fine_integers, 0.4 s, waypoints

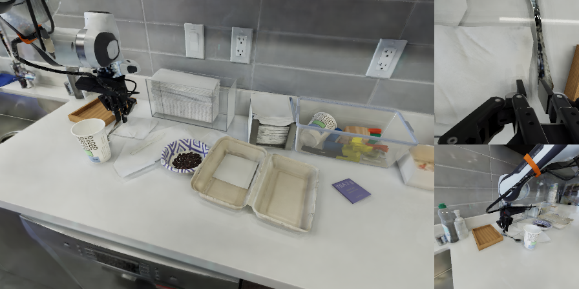R 644 173 19, -3 2 -100, -4 100 3, 22. Camera 37 -372 495, 75 22 -62, 30 -95 2
64445,17269,1908,677,-31069,-391,2231

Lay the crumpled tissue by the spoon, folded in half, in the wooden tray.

65125,16798,563,819,-31408,42,2245
